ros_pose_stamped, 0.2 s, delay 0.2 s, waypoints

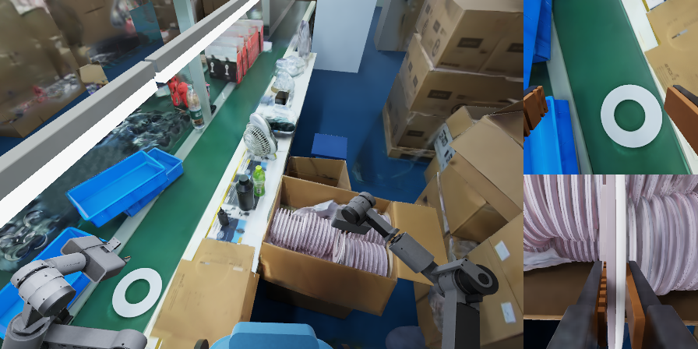R 514 -308 146, 18 -1 -98, -25 -97 -4, 8. L 305 494 349, 57 -1 -82, -49 -81 -34, 68. Camera -43 10 1081, 69 4 -72, 3 -100 -2
right_pose: {position: {x: 0.5139, y: -0.3079, z: 0.1461}, orientation: {x: -0.988, y: 0.125, z: -0.089, w: 0.008}}
right_gripper: {position: 0.0084}
left_pose: {position: {x: 0.3046, y: 0.4935, z: 0.3490}, orientation: {x: -0.906, y: 0.298, z: -0.285, w: 0.091}}
left_gripper: {position: 0.0680}

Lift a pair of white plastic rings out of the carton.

right_pose: {position: {x: 0.5135, y: -0.2979, z: 0.2461}, orientation: {x: -0.988, y: 0.126, z: -0.091, w: 0.009}}
right_gripper: {position: 0.0000}
left_pose: {position: {x: 0.3044, y: 0.4931, z: 0.3488}, orientation: {x: -0.906, y: 0.299, z: -0.285, w: 0.090}}
